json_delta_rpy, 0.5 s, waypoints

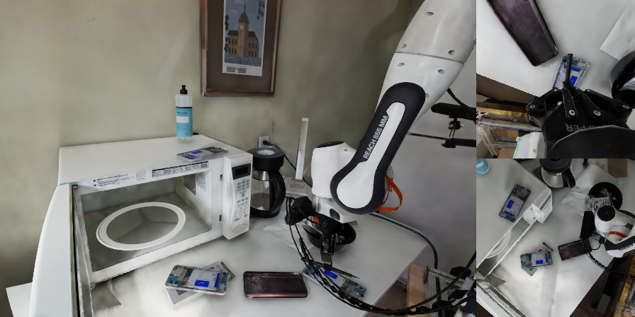R 311 -41 55, -14 0 -99, 18 -98 -3, 10. Camera 197 550 524, 57 -76 -29, -79 -61 4

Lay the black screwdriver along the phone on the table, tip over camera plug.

{"arm": {"position": {"x": -0.2, "y": -6.5, "z": -18.8}, "rotation": {"roll": -0.7, "pitch": 0.0, "yaw": -7.6}, "grip": 0.00}}
